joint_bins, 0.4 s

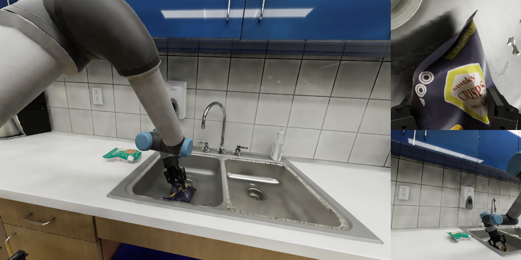R joints -192 -46 98 -132 -117 22, 586 -109 -71, -25 -42 -87, -46 -74 49, 54. Camera 33 -238 350, 97 12 -23, 14 -99 6

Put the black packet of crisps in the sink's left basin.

128 128 128 128 128 128 162
